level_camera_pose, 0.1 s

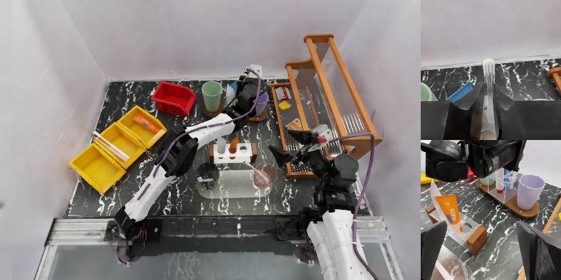R 224 622 369, -60 -5 80, 80 1 60, 90. L 123 662 669, 3 2 100, 100 8 -3, 7. Camera 849, -2 86 51, 100 2 0
R556655342440495580580501560090 L531665417503502600600508497007

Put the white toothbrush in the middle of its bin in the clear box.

R556655342440495580580500560090 L531667417503503600600508497000
